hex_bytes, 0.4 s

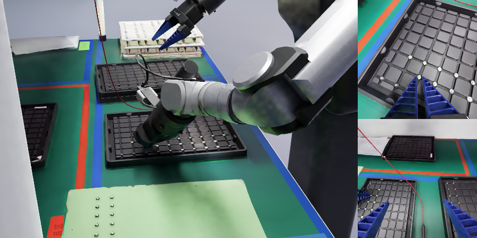R -61 386 1306, -78 58 -23, -27 2 96, 103. L -85 591 1047, -41 71 57, 82 0 58, 13. Camera 616, 0 44 90, 100 0 0

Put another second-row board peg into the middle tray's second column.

8008008008008008000007D37787188348057EEDF8
